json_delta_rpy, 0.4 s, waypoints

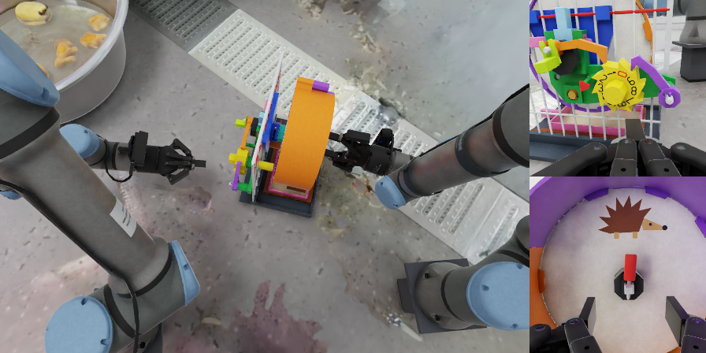R 404 -137 202, 40 92 1, -23 11 -97, 62. L 383 203 165, -10 -99 -14, -99 11 -3, 1. Camera 43 84 973, 34 -6 -94, -8 -100 3

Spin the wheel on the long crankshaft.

{"right": {"position": {"x": -5.7, "y": -13.9, "z": -0.4}, "rotation": {"roll": 0.0, "pitch": 0.1, "yaw": -1.1}}, "left": {"grip": 0.00}}
